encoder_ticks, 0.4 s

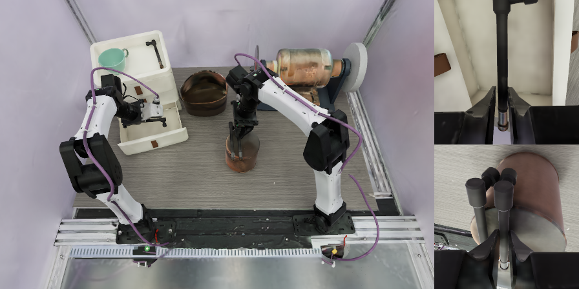R joints 36 115 110 -75 -8 36, 294 -36 147, 5 20 -98, 2 -98 -20, 11. L joints 9 99 81 -54 21 94, 389 335 124, 33 -32 -89, -94 -8 -33, 11. Camera -175 30 909, 49 2 -87, -4 -100 -4
2461,3360,3297,1197,1962,2461,11,2150,3172,2969,1428,2287,3117,11

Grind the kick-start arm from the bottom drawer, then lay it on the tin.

2460,3364,3303,1195,1962,2460,26,2102,3059,2900,1466,2234,3106,0
